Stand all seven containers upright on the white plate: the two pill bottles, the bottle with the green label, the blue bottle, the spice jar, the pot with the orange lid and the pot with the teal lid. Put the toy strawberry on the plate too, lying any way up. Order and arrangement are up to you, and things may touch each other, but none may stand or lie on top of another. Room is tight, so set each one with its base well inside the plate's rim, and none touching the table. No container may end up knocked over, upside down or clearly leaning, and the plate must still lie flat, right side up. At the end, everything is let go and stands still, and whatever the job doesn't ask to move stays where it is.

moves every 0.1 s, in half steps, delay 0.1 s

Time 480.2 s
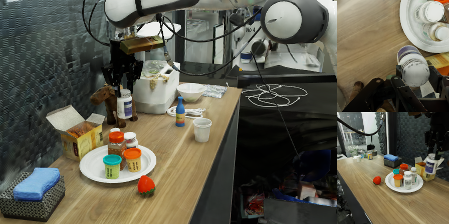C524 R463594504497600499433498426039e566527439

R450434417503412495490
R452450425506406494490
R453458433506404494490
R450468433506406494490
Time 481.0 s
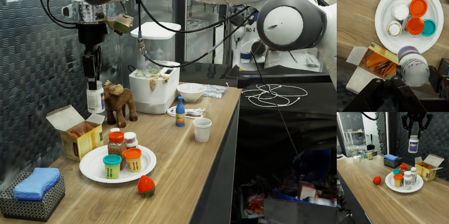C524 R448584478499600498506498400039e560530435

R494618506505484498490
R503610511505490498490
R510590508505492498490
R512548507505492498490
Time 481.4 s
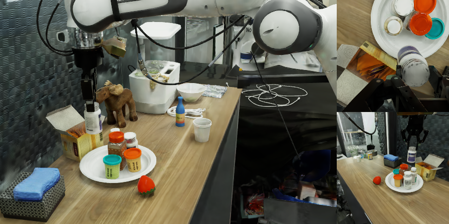C524 R446601478500600498510498400039e558532435

R510516506504492500490
R508498507506494501490
R508492507506494501490
R508492507506494501490
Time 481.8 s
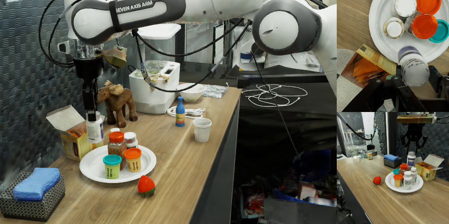C524 R447604478501600498510498401039e558532435

R508494507506494501490
R510494503503494502490
R509496500
R507496499
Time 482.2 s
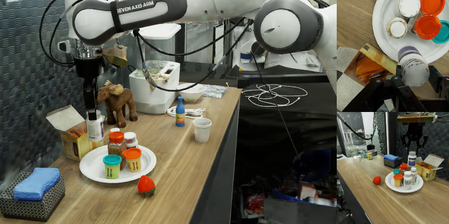C524 R447603479500600500513500401039e559531435

R504498500
hold
hold
R497502501
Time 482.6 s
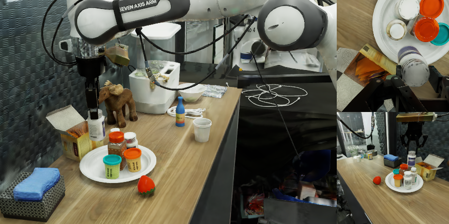C524 R448603479500600500513500401039e560530435

R497502501
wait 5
R495524502501502498490
R492548502
R495576502502502497490
R499596502
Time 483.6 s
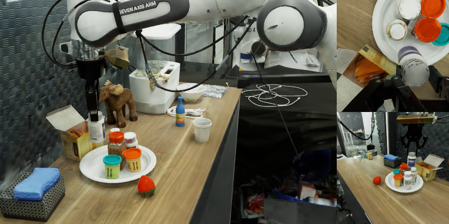C524 R448607479500600500513500401039e559531435

R506594501
R513584501
R519560499
R522542498
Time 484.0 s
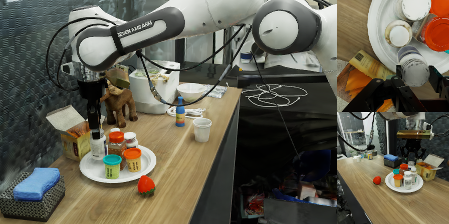C524 R448621479501600500514500401039e558532436

R519520499
R516506500
R514502499
R512502500
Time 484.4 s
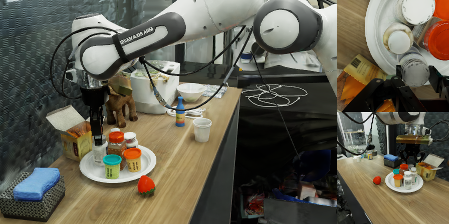C524 R449623479501600500514500401039e559532436

R512502500
R512502500
R512502500
R509502500
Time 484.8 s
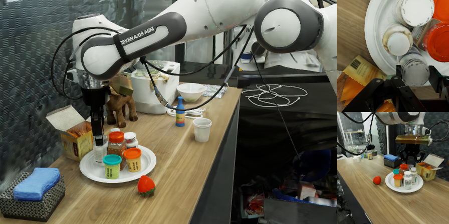C524 R450624479501600500513500401039e559531436

R504502500
hold
hold
hold
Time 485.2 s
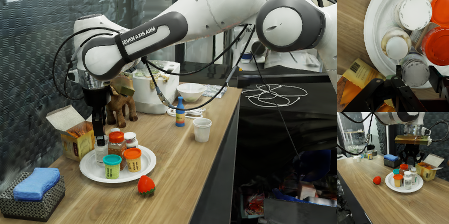C524 R451624479502600500512500401039e560531435

hold
R497500501501498498514
R497500501501498498512
R497500501501498498512
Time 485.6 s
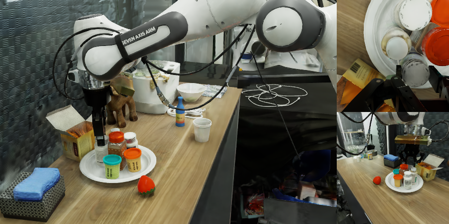C524 R451624479502600501512501401047e560531435

R497500501501500498507
hold
hold
hold
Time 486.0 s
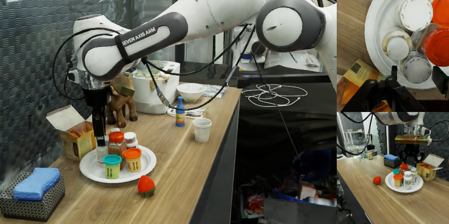C524 R451624479502600501513501401051e559531435

hold
hold
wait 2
R497474501
R498450499
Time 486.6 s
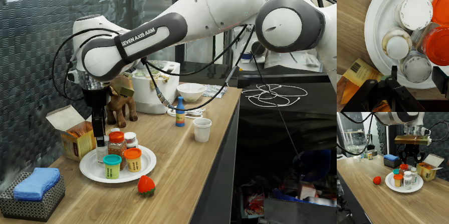C524 R451624479502600501512501401051e559531435

R500418500
R502396501
R529400525
R552414550499498502500
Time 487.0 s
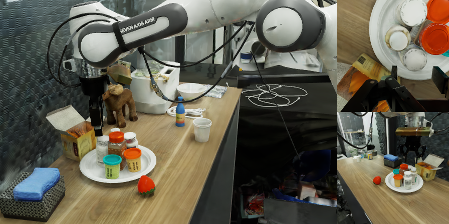C524 R450612480502600502512501401051e561530435

R585444586497498501487
R608470610496496503487
R625490622495496502489
R633500619495496502500
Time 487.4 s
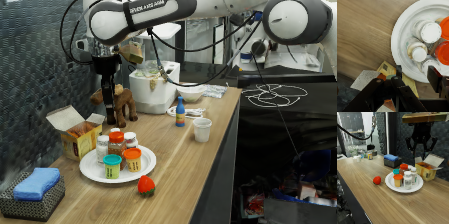C524 R462605497503600503510503401038e566527438

R629500613494494503500
R622498606494494506500
R616498603493494508500
R614498604494494510500
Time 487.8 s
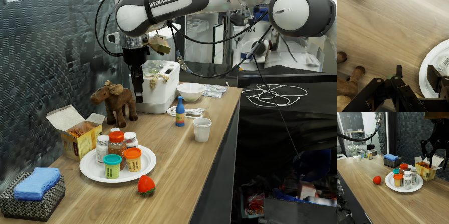C524 R481605517506600502510502401038e572524443

R612500608496494511500
R611500609496494511500
R604502606496494511500
R599502603496494511500
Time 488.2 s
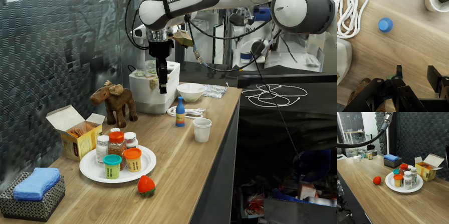C524 R499604536505600501510500401038e577524447

R573514582499494511500
R549524564499494511500
R516540537499494511500
R497554519500494509500
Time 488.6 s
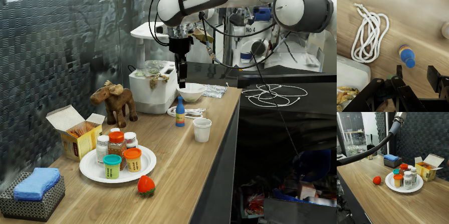C524 R512606547504600500510500401038e579524451

R487544507500494509500
R487532502500496509500
R489516499500496509500
R491506495500496509500
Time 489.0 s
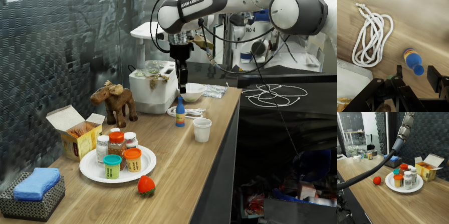C524 R511611549505600500511500401038e578526453

R491506495500496509500
R491506495500496509500
R494506494500496509500
R499506493499498506500
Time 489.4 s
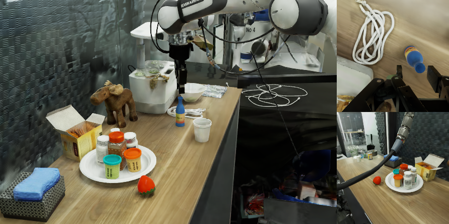C524 R509611549502600501512501401038e579526453

R504504493
R507502492
R506502494
hold
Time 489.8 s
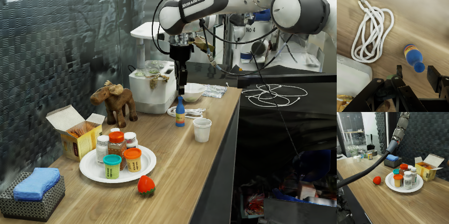C524 R510612548501600500512500401038e579525452

hold
R498492503
R496492503
R498492503
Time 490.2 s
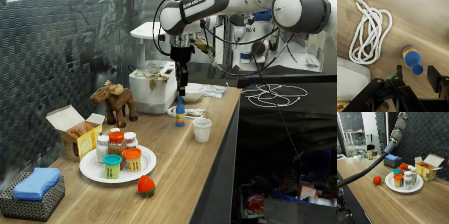C524 R510612548500600500512500401038e580525452

R498496503
hold
hold
hold
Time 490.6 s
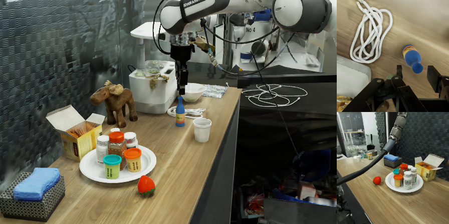C524 R510612548500600500512500401038e580525452

R497502494
R494504483
R494518483
R496530486
R501536489
R502538492
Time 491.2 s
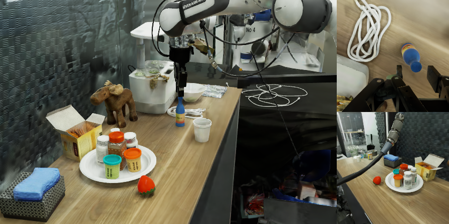C524 R509614547500600500513500401038e580525452

R501526494501502498487
R500518496501502498487
R497510496501502498489
R497506498
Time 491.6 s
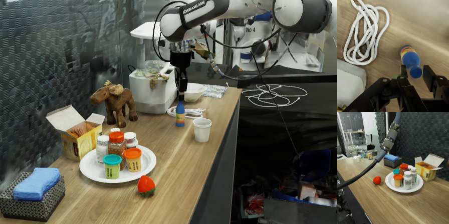C524 R510617546500600500513500401025e580525452

R497506498
R498506499
R498506499
R498504499
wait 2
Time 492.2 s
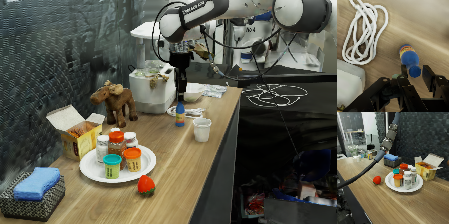C524 R509618545500600500513500401025e580525452

R503502504501500498475
R504502505501500498475
R504502505501500498477
R503500504500498500486
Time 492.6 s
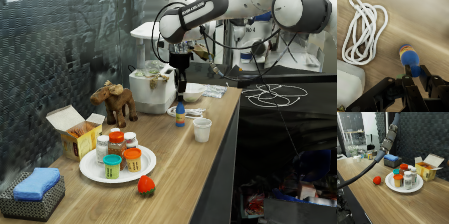C524 R509618545500600500512500401014e579525452

R503500504500498500486
R501500503500498500486
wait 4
R499478502
R499454502
R500408500
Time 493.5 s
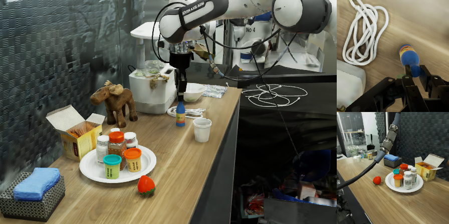C524 R509617546500600501513501401014e580524451

R502366497
R499338481
R494326469
R466350433
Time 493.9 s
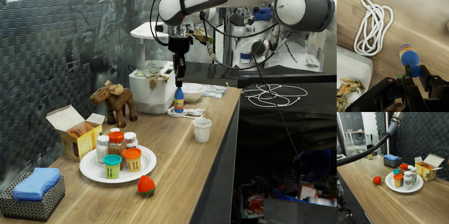C524 R508598547499600502513502401014e581523449

R441378401
R415412373496504495490
R406434356496504495490
R405444354496504495490
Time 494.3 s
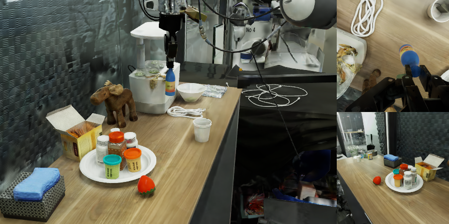C524 R496583532498600502514502401014e580521445

R410446354496504495490
R415442357496504495490
R416440359497506496490
R416440359497506496490
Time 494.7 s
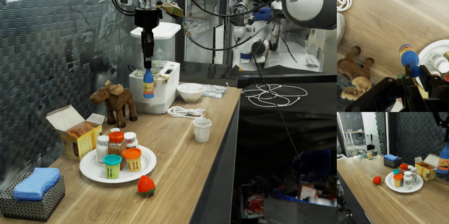C524 R479577511498600501515501401014e576520439

R415440361497506496490
R414442363497504496490
R409446367498504495490
R405450370498504495490
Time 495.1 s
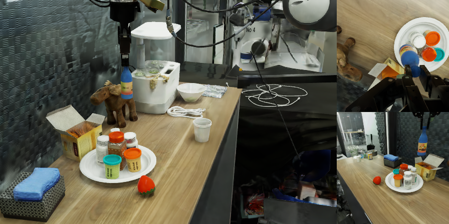C524 R465569490498600501515501401014e571522435

R400454371498506495490
R409482388497506496490
R418510404497506496490
R448566441497506496490
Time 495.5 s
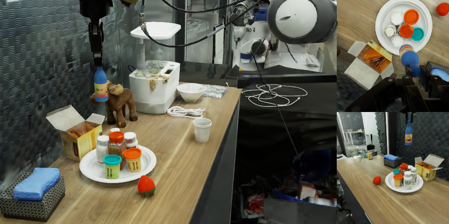C524 R451566471498600501515502401014e562527432

R474606469496504495490
R494630490497504496490
R507638495
R517614494
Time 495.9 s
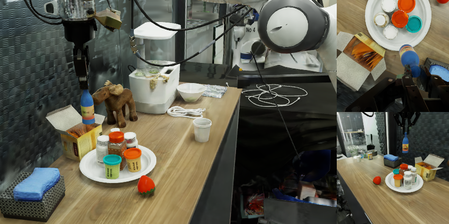C524 R445584468500600501515501401014e558530431

R525584491
R528538490
R528506490
R525486491
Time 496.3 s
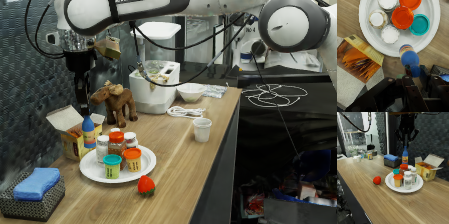C524 R445597468501600500515500401014e559529431

R523482492
R520484493
R517490494
R512496495
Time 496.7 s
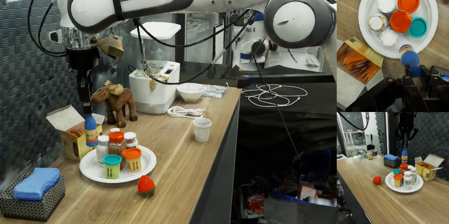C524 R447594467500600501513501401014e561527431

R505502496
R501504498
R497504501
R495502502
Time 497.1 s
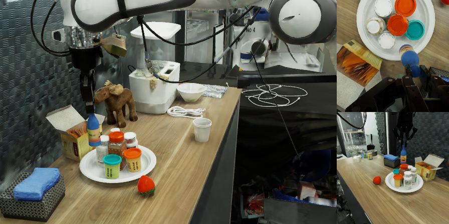C524 R448594466501600500513500401014e563526431

R495500502
R495500502
R495500502
R496500503
R496500503
R496500503
R491526504
R486550504
R489580503
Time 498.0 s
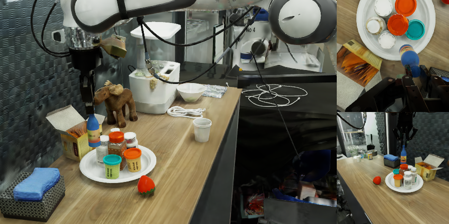C524 R447596467500600500513500401014e562527431

R496602503
R509604505
R517594507
R524568506
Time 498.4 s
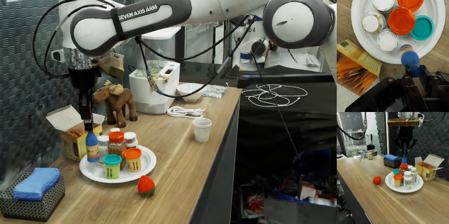C524 R446611468500600500513500401014e561528432

R528548504
R524524502
R522510498
R518502496
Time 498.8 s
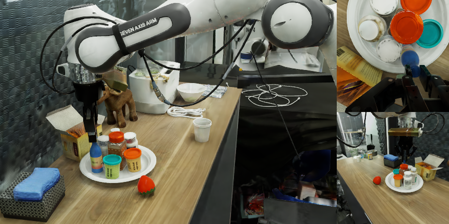C524 R448616468500600500512500401014e561528432

R518502496
R516502495
R516502495
R515502497
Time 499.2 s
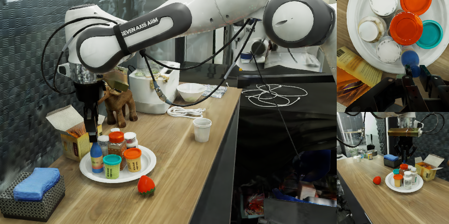C524 R448616468500600500512500401014e561528432

R511500497
R507500499
hold
hold
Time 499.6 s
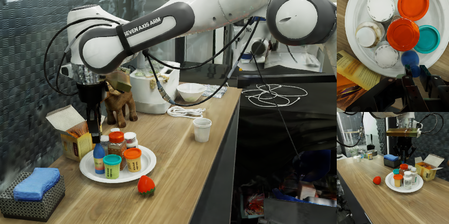C524 R450617468501600500512500401014e562527432

R496498503
R496498503
R496498503
R496498503
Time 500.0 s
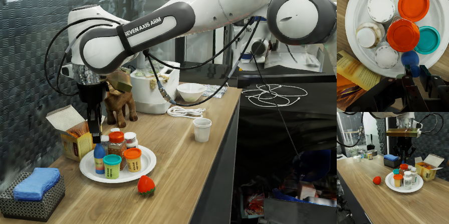C524 R450617468501600500513500401014e563527432

R496498500
R496498500
R497498498
R497498498
R497498498499500502514
R497498498499500502512
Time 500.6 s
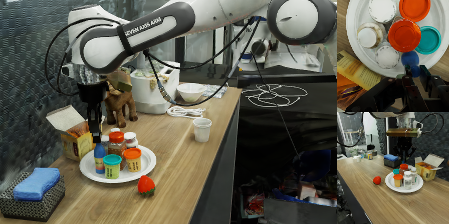C524 R450617468501600500513500401014e563527432

R497498498500500500512
R498500499498500499505
hold
hold
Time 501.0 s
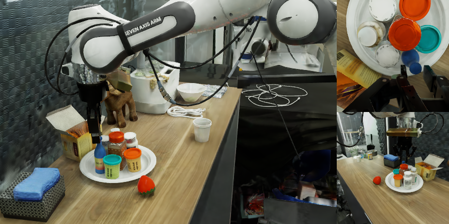C524 R450616468500600500513500401026e563527432

hold
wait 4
R500480500
R501456498
R512436491500504500500
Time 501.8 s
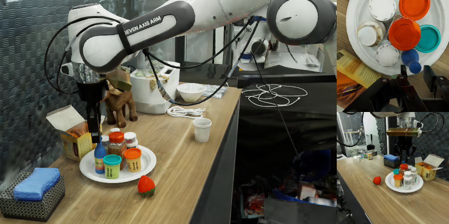C524 R450615468500600500513500401026e563526431

R524426481500506500500
R562448454500526500537
R595474432501548498537
R627510411501570498535
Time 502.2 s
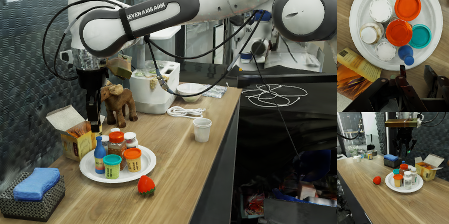C524 R453606465500600499504499400038e568523429

R647534401503584499525
R654554400503586502516
R660566401505586503507
R639578419504568505500
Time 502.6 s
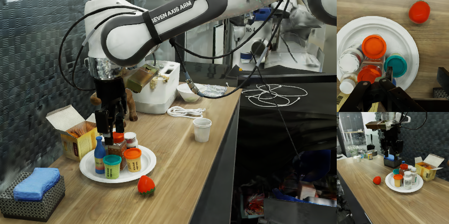C524 R469612451503600498465500406063e579515423

R615586438504550505500
R578580463503530506500
R550572480503518506500
R528546490503510506500
